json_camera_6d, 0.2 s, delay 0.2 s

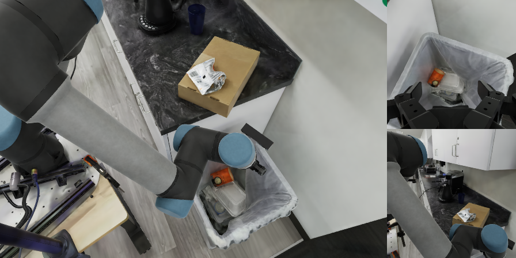R 175 100 801, 28 19 94, 73 59 -34, 84. Camera 781, 0 -51 -86
{"arm": {"position": [0.175, 0.100, 0.801], "rotation": [0.617, -0.787, -0.027, 0.735, 0.587, -0.339], "gripper": 0.084}}

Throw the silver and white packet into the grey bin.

{"arm": {"position": [0.162, 0.009, 0.808], "rotation": [0.505, -0.863, -0.023, 0.862, 0.506, -0.023], "gripper": 0.055}}
